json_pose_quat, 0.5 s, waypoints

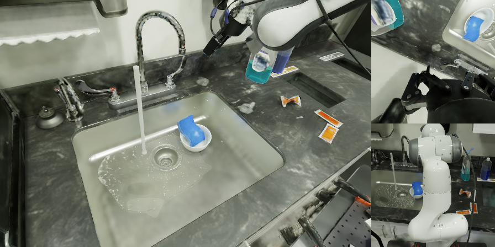R 711 63 171, 51 -5 -86, -29 93 -23, 89. Camera 257 530 467, 54 -46 -71, -58 -81 8
{"arm": {"position": [0.711, 0.063, 0.171], "rotation": [0.253, -0.174, 0.949, -0.074], "gripper": 0.089}}

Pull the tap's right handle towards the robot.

{"arm": {"position": [0.730, 0.074, 0.170], "rotation": [0.238, -0.243, 0.938, -0.064], "gripper": 0.088}}
